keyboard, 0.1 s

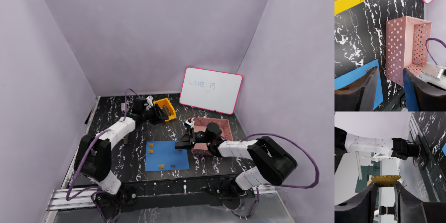R 60 640 317, -100 4 -3, 3 99 14, 25. L -9 652 495, 68 51 52, 63 -78 -4, 35. Camera 826, 1 76 64, 100 -1 0

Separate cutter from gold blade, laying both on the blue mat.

R> x25 L> r3 s14 e3 l3
